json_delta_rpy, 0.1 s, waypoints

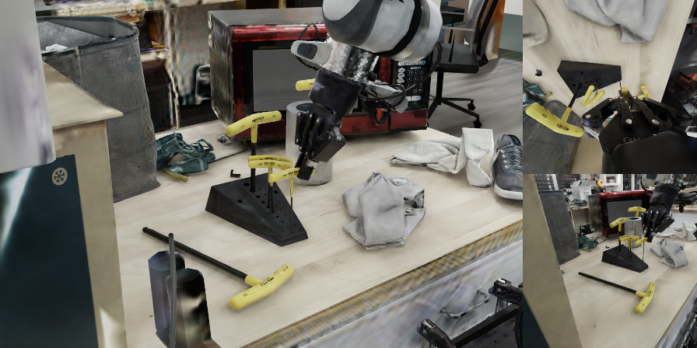R 440 153 130, 12 34 -93, -96 27 -3, 12. Camera -276 772 533, 74 -55 -40, -60 -80 0

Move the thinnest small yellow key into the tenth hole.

{"arm": {"position": {"x": -1.4, "y": -2.2, "z": -1.8}, "rotation": {"roll": -0.5, "pitch": -0.5, "yaw": -0.1}, "grip": 0.00}}
